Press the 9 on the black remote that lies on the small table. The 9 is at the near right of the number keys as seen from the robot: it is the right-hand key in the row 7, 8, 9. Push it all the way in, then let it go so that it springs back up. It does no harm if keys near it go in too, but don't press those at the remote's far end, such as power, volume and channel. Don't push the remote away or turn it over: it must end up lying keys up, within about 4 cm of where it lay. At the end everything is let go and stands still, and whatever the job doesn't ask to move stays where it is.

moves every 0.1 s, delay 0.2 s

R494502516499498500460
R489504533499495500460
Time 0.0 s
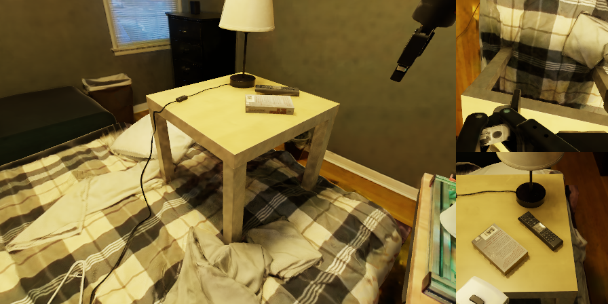C534 R603550395495598519436512424087e713498328

R481508557498492499460
R475510575497489499460
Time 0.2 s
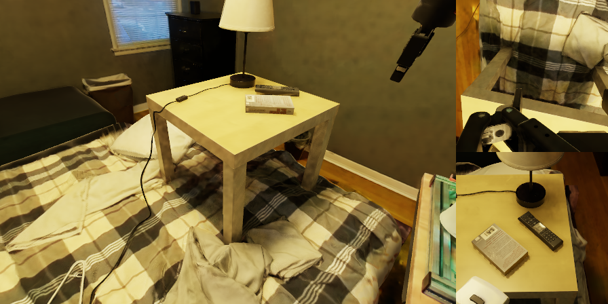C534 R602550396495598519436511424080e712497328

R470512586496488498460
R467512590496487498460
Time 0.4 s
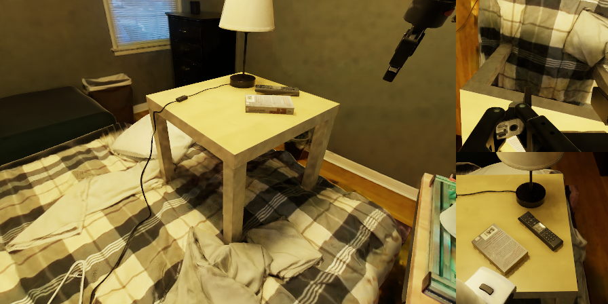C534 R601552403493598518439510421062e709494331

R465512591497487497460
R464513591497487497461
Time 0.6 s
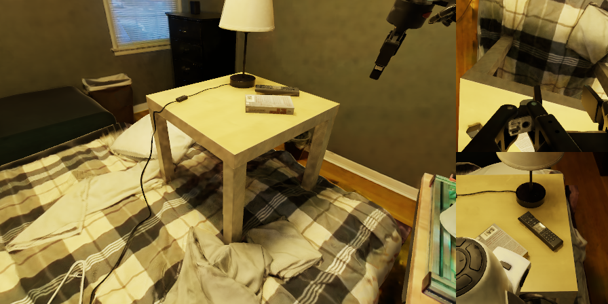C534 R598554414492598516443509418044e703489337

R464514591497487497470
R465515592497486497478
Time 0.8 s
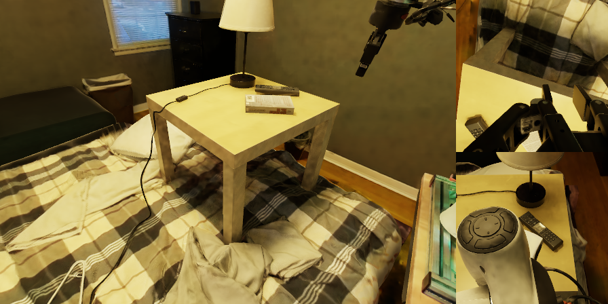C534 R594556426492599513448507415026e695484344

R465517593498486498488
R465519593498486498500
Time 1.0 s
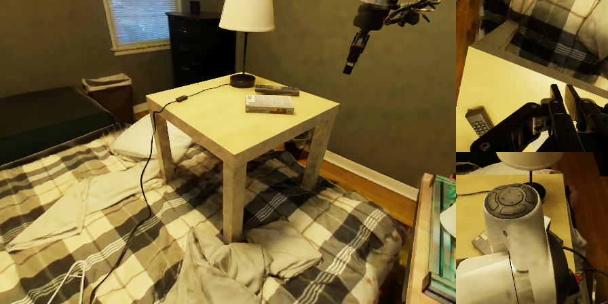C534 R590559437492599511454506412008e687480353

R464522591497487499500
R463524589497487499500
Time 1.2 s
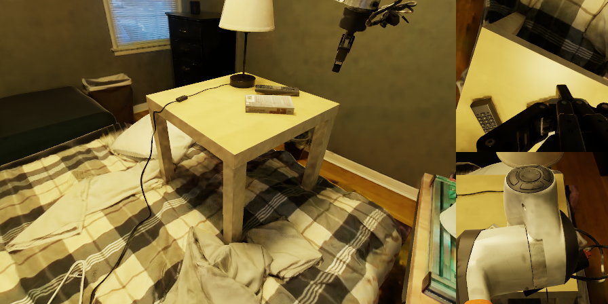C534 R586562450493599509460505409000e678479361

R463528588497487500500
R463531588497486500500
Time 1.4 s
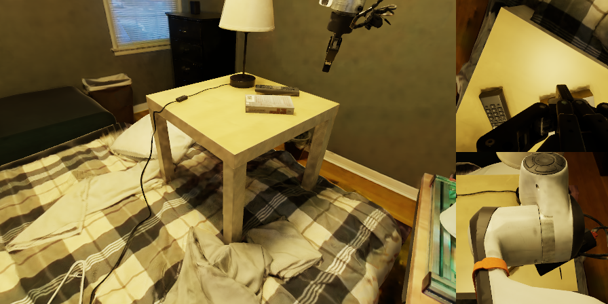C534 R583565462493600507465504406000e669479370

R466533581497487500500
R468534574497488500500
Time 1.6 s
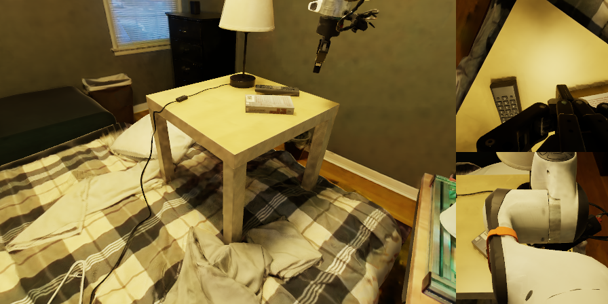C534 R579570473494600505471503404000e660481379

R474530560498491500500
R478525547498494500500
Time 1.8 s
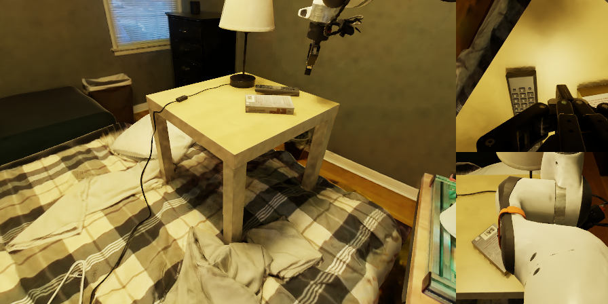C534 R576575484493600503476502403000e651485387

R484516534498496500500
R487509524498497501500
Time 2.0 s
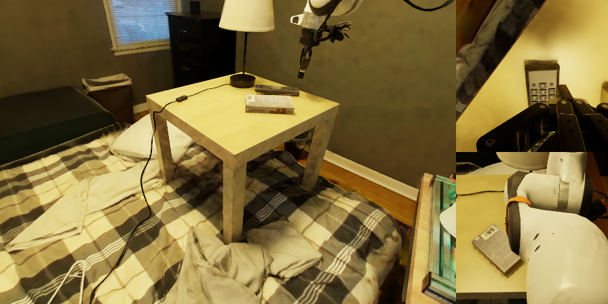C534 R573581492494600503480501402000e645490394

R491502517
R493499512
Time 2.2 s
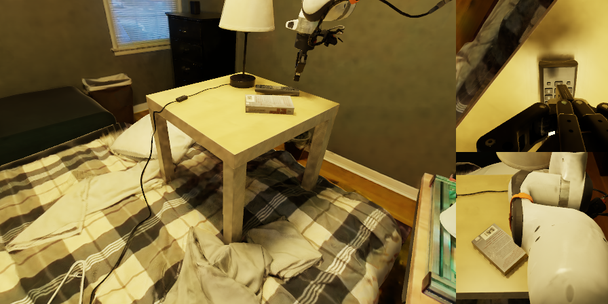C534 R571585497494600502481501402000e642493398

R495497507
R496496505
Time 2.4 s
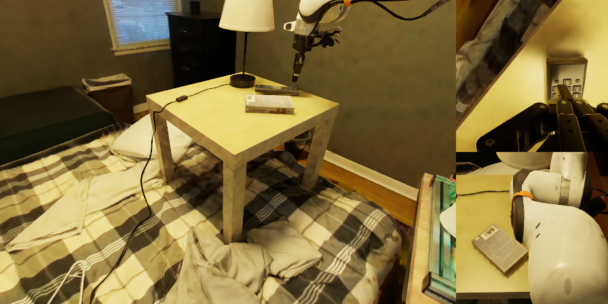C534 R570586499494600502481501402000e640495400

R497495503
R497495503
